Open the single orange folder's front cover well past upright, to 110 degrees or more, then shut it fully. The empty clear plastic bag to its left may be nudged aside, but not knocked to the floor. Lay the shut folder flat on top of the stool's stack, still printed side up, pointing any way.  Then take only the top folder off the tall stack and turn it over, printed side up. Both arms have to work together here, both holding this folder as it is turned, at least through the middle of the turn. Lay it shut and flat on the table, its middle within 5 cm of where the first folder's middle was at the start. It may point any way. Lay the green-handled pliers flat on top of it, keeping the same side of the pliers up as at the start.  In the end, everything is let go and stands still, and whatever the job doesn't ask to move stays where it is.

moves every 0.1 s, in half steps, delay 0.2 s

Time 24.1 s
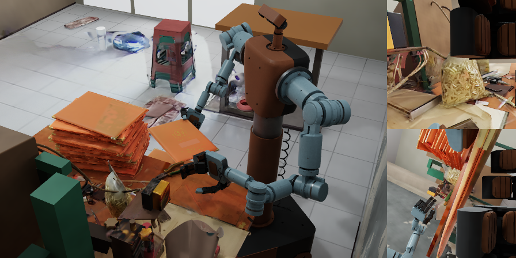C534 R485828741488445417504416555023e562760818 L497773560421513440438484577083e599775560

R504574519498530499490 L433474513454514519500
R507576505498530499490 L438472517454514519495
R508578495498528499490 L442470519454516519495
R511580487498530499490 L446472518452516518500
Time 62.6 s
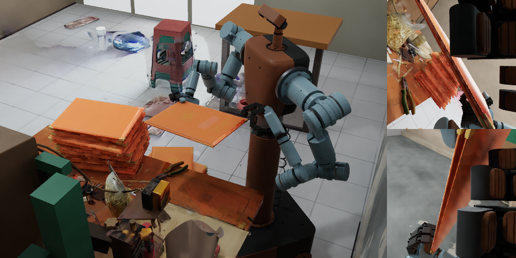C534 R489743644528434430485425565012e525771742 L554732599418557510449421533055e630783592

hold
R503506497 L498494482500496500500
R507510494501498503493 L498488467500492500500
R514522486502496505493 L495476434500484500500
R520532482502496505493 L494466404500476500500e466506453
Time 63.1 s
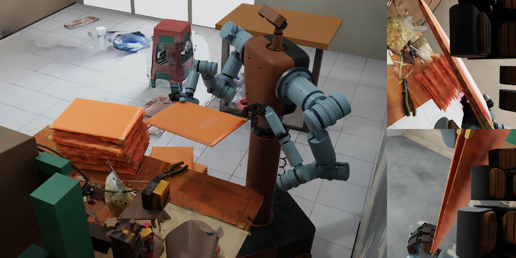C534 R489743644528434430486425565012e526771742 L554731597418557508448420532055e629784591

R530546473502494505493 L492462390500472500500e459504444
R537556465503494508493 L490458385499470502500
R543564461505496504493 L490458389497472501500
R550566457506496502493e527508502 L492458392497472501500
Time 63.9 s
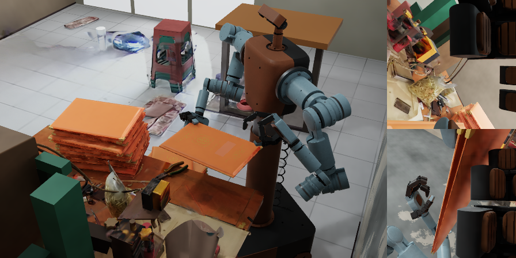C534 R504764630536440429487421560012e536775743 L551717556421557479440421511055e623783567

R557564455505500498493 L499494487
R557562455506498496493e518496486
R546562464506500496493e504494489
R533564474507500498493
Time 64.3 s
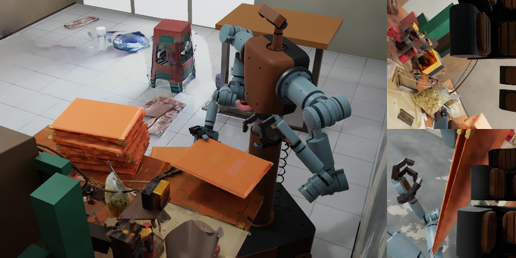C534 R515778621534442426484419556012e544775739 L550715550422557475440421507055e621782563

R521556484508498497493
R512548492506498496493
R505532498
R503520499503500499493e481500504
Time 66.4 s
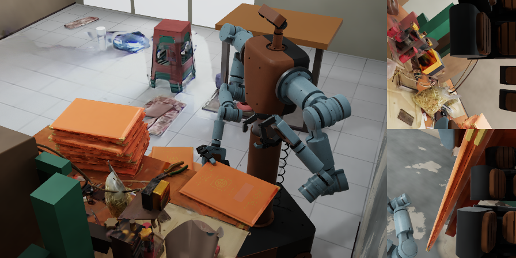C534 R523804615530456415479410539010e540771733 L550715550422557475439421507055e621782563

hold
hold
hold
R500502500500500500514
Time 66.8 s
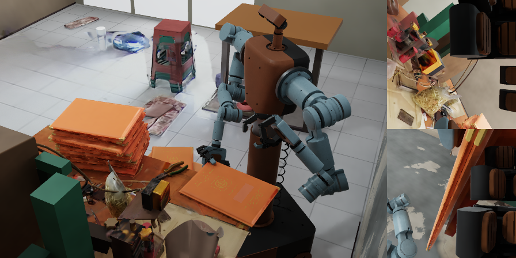C534 R523805615530457415478410538010e538770733 L550715550422557475439421507055e621782563

hold
hold
R500500500500500500496
hold
hold
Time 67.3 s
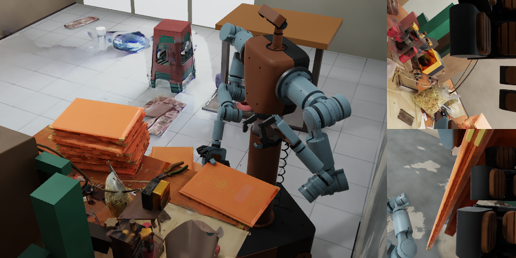C534 R523805615530457415479410538010e538770733 L550715550422557475440421507055e621782563

hold
hold
R499500502500500500513
R500500504500500500513
R501500509500500500522
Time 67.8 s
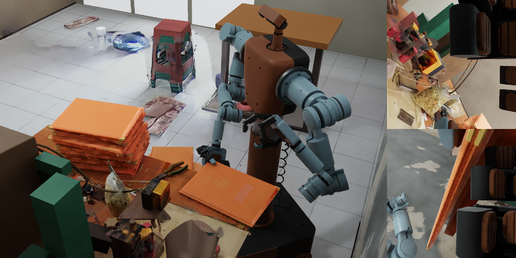C534 R523805615530457415479410538010e538770733 L550715550422557475440421507055e621782563

R501500513500500500521
R500500522500500500531
R501500526500500500518e486510527
R503502544502500501518e486516544
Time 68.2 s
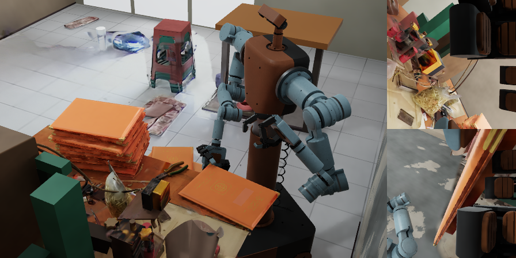C534 R523805617530457415479410538033e538772736 L550715550422557475440421507055e621782563

R503502561501500503513
R504502563500500500506
R503502559
R502502541
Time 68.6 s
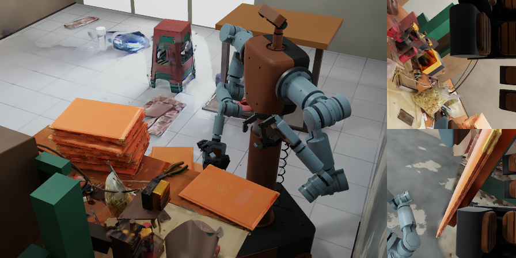C534 R523804627530457415479410538055e537775744 L550715550422557475440421507055e621782563

R501502526
R502500511
hold
hold
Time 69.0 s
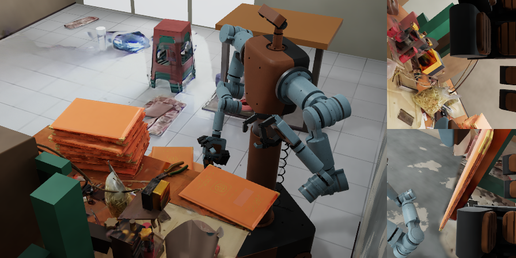C534 R524805635530457415479410538055e537777752 L550715550422557475440421507055e621782563

hold
L486502497503502499500
L474504496505502498500
L441508493511504493505
L412512488517506489505
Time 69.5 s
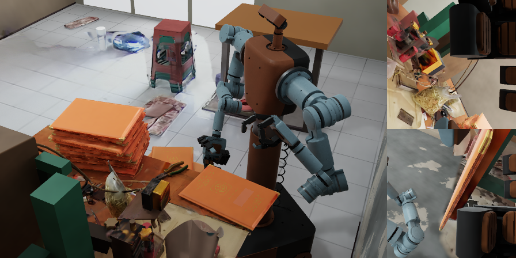C534 R524805635530457415479410538055e537777752 L549715550422558476439421507055e619781563

L394520503518508486505
L385528514515510484500
L387536534509512482505
L391542546506512479500
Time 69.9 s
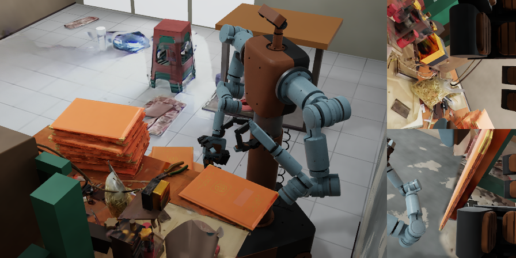C534 R524805635530457415479410538055e537777752 L529719549427567486432427501060e611780561

L401550559500514478505
L410554569495514479500
L420560577491514479500
L426564581488516481500
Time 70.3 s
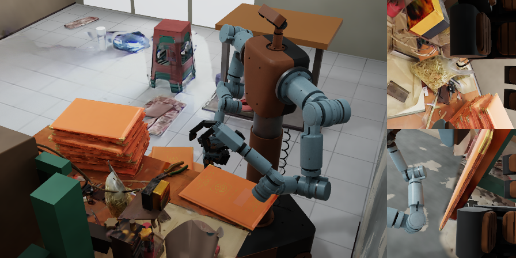C534 R524805635530457415479410538055e537777752 L506729559438578494421439506064e601777561

L438570585484516479505
L446576586482516480505
L455582586477516483505
L463586587475516482500
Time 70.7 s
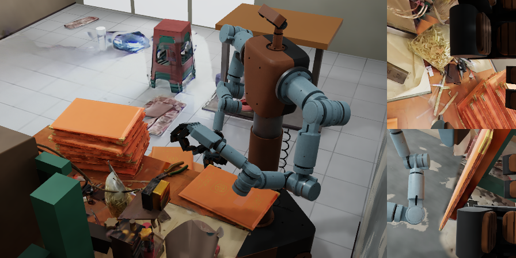C534 R524805635530457415479410538055e537777752 L491744576450586491414453520067e594774563

L473592584470518482505
L478596580467518485500
L487594568466516487500
L494592560468516488500
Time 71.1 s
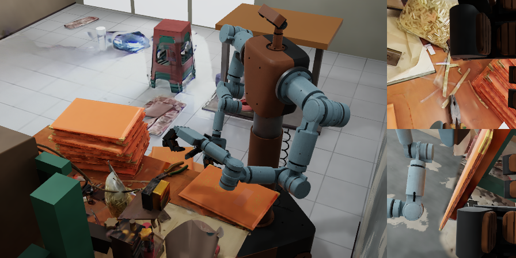C534 R524805635530457415479410538055e537777752 L484764594460589477413471539072e588772566

L498574546474512490500
L498558538479510492500
L499538525484508496500
L501524515491504496500
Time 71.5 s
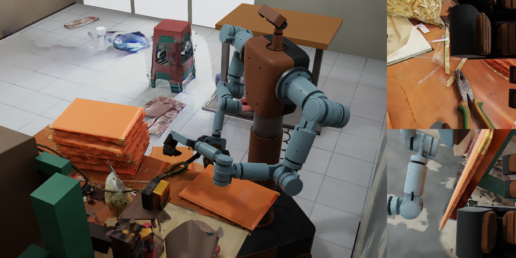C534 R524805635530457415479410538055e537777752 L482782605464585462416488553073e585771570

L500510506
hold
hold
hold
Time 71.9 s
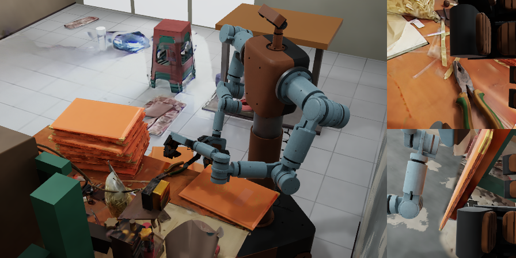C534 R524805635530457415479410538055e537777752 L482786608464583457417493556073e584770571

L494506500
L490512498
L481528495
L471540493500498500500
L476540495
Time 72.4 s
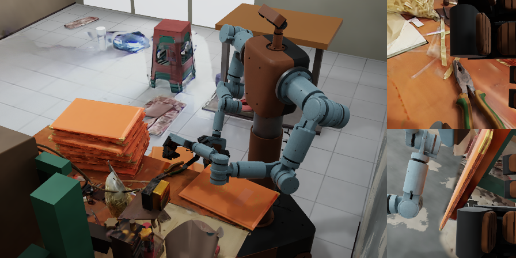C534 R524805635530457415479410538055e537777752 L481789608464583457417493556073e583770572

L482540497
L492536499
L499530502
L496520505504500501494
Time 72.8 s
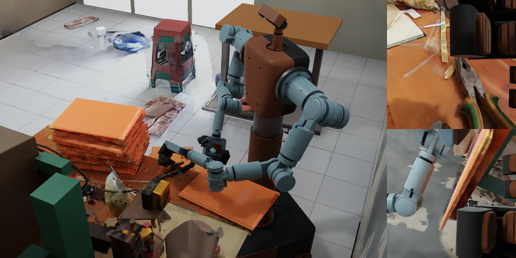C534 R524805635530457415479410538055e537777752 L476798607464583456417494555073e580768575

L495512507506502502494
L496508509504502501490
L495506509504502501494
L495506509503502503492
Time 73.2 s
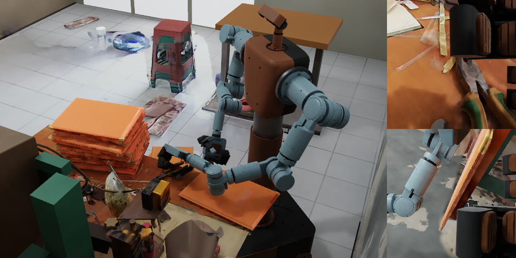C534 R524805635530457415479410538055e537777752 L475801608463583458417491556065e579768576

L495506507504502501494
L495506507504504501492
L495506507505504504495
L495506507506502502493
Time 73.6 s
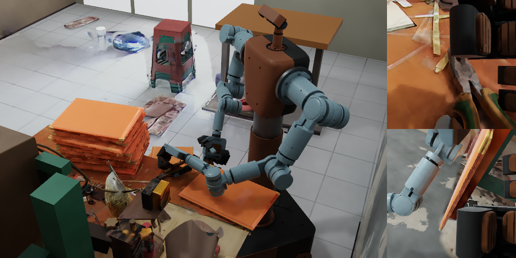C534 R524805635530457415479410538055e537777752 L473802609460583461419488557049e578767578

L498506506504502501500
L499502504502502501493
L499500502500500500495
L500500500500500500494
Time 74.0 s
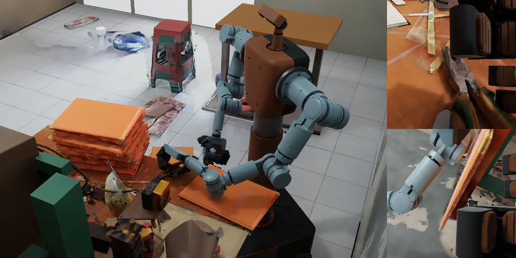C534 R524805635530457415479410538055e537777752 L472802610457583464420484558038e576766579

hold
hold
hold
hold
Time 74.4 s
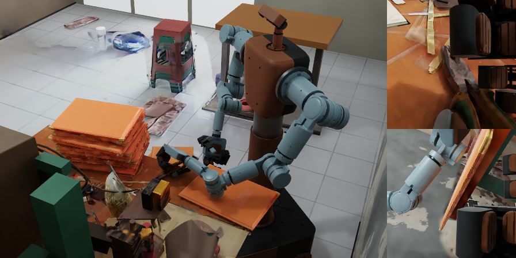C534 R524805635530457415479410538055e537777752 L472802610458583465420484558031e576766579

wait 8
L500496500
L503490499
L505476498
L507466498
L513460494
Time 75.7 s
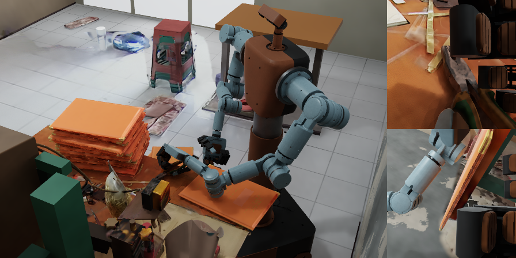C534 R524805635530457415479410538055e537777752 L473801610459584465420485558029e576767578

L520456493
L520464493
L517472494
L510480495
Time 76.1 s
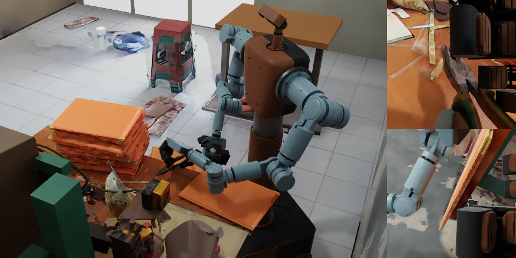C534 R524805635530457415479410538055e537777752 L476793609458584465420484558029e580769576

L505488498
L503494499
hold
hold
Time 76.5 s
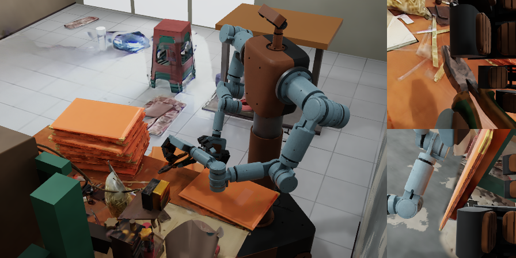C534 R524805635530457415479410538055e537777752 L479790609458584465420485558029e582770574

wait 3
L506500496
L514500492500496500500
L528500483500492500500
L542500475500490500500
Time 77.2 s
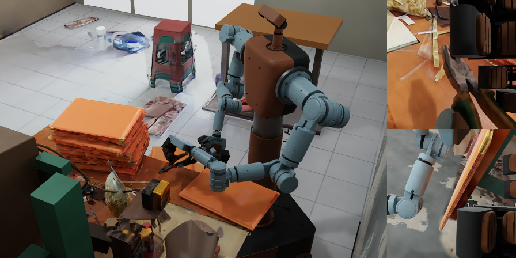C534 R524805635530457415479410538055e537777752 L480789608458584465420484558029e583771574

L558500464498486499500
L571500459497482501500
L580500451499480502500
L588502448500480500500
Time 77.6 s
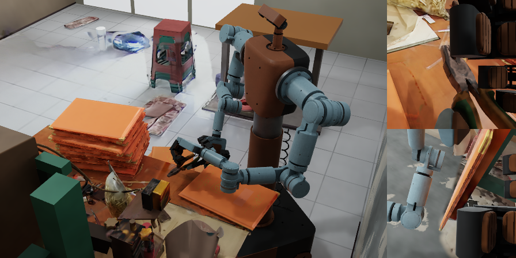C534 R524805635530457415479410538055e537777752 L490789603462584461415485551029e595776571

L591502445498480499500
L591502447498478499500
L588502448498478499500
L587504450500480500500
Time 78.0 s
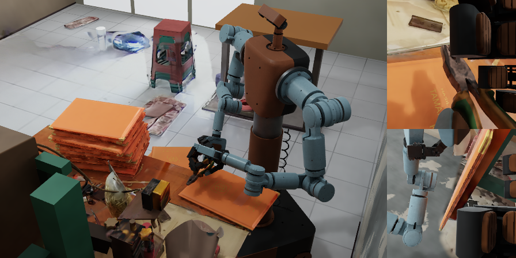C534 R524805635530457415479410538055e537777752 L508788591468584456408484536029e617781569

L560524465500486500500
L534546483501492498500
L515544495
L504538500
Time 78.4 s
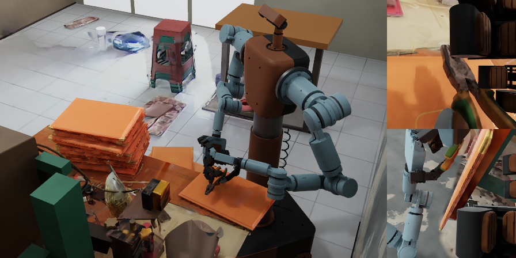C534 R524805635530457415479410538055e537777752 L522791582473583451404484525029e635780570

L502522501
L501510503
L500504500
hold
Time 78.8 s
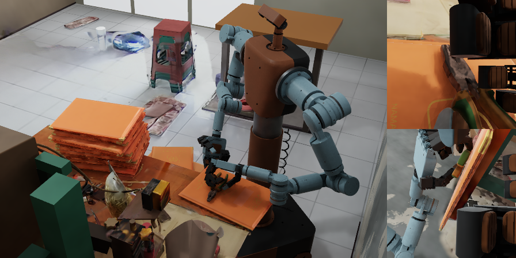C534 R524805635530457415479410538055e537777752 L524798581475584451404485523029e638781574

hold
hold
L500500500500500500506
L500500500498500499506
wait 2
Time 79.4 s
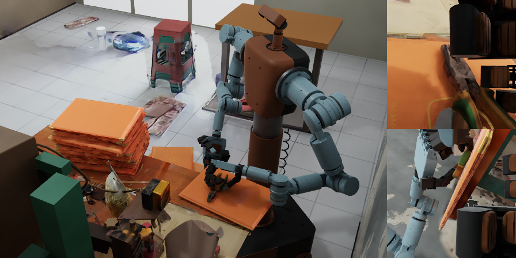C534 R524805635530457415479410538055e537777752 L524798581475584451404485523032e638781574

hold
hold
L500500500500500500512
L500500500500500500512
L500500500500500500513
